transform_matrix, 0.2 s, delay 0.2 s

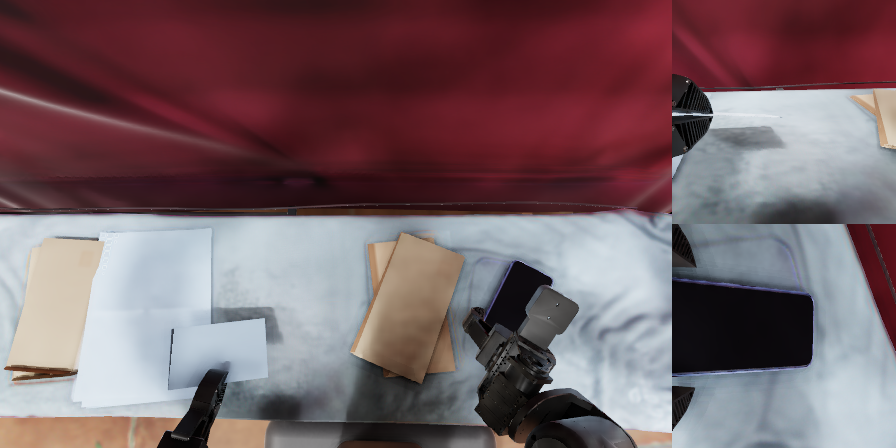R 240 -206 7, 44 -25 -86, -51 -86 0, 90. L 149 259 77, 89 -17 -42, -41 7 -91, 1. Camera 149 46 797, 33 5 -94, 2 -100 -4
right matrix: 0.744 -0.506 0.437 0.240 -0.438 -0.863 -0.252 -0.206 0.504 -0.003 -0.864 0.007; gripper: 0.090
left matrix: -0.188 -0.412 0.892 0.149 -0.982 0.071 -0.174 0.259 0.008 -0.908 -0.418 0.077; gripper: 0.001

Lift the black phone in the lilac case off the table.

right matrix: 0.747 -0.506 0.431 0.239 -0.440 -0.862 -0.251 -0.204 0.499 -0.003 -0.867 0.005; gripper: 0.060
left matrix: -0.060 -0.440 0.896 0.181 -0.998 0.020 -0.057 0.314 0.007 -0.898 -0.441 0.084; gripper: 0.000
